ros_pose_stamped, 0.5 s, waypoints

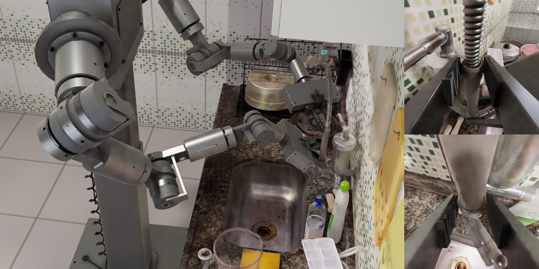R 684 -41 214, 74 20 -64, 26 -96 0, 30. L 686 -34 349, 40 -86 -32, -91 -42 0, 24. Base. Camera 495 -1475 1447, -10 77 -63, 99 13 0
right_pose: {position: {x: 0.6836, y: -0.0410, z: 0.2141}, orientation: {x: -0.897, y: -0.120, z: -0.421, w: 0.057}}
right_gripper: {position: 0.0305}
left_pose: {position: {x: 0.6860, y: -0.0337, z: 0.3491}, orientation: {x: 0.684, y: -0.436, z: 0.494, w: 0.313}}
left_gripper: {position: 0.0239}
base: {forward: 0.0000, left: 0.0000, turn_left: 0.000}

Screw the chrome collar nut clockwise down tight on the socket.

right_pose: {position: {x: 0.6826, y: -0.0386, z: 0.2138}, orientation: {x: -0.905, y: -0.011, z: -0.425, w: 0.003}}
right_gripper: {position: 0.0269}
left_pose: {position: {x: 0.6861, y: -0.0336, z: 0.3493}, orientation: {x: 0.683, y: -0.437, z: 0.495, w: 0.312}}
left_gripper: {position: 0.0000}
